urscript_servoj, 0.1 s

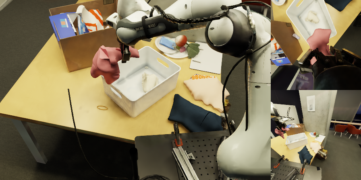R joints -1 40 37 -90 -29 132 -53, 639 370 370, 13 11 -98, -98 -15 -15, 57. Camera -291 347 1153, 67 -3 -74, -4 -100 0
servoj([-0.0100, 0.7065, 0.6501, -1.5792, -0.5108, 2.2999, -0.9257])
rq_move(91)

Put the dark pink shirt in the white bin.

servoj([-0.0262, 0.7606, 0.6366, -1.4796, -0.5375, 2.2446, -1.0837])
rq_move(200)
